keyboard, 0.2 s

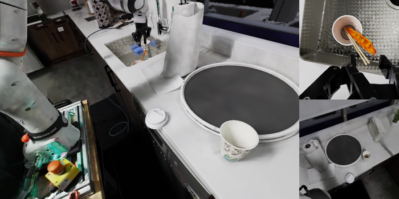R -111 384 955, -16 98 16, 77 2 64, 43. Camera 476, -11 68 73, 99 16 0

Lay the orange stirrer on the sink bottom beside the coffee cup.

> d7 r2 e4 j2
